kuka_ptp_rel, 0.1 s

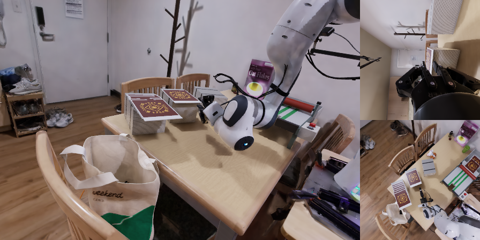R joints 26 38 3 -127 -124 96 77, 635 111 147, 90 -44 2, 1 -2 -100, 31. Camera 152 821 439, 58 -70 -42, -71 -68 15

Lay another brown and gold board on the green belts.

PTP_REL {A1 -0.06, A2 0.37, A3 -0.09, A4 0.67, A5 -0.51, A6 0.51, A7 -0.07}
GRIP(30.5)
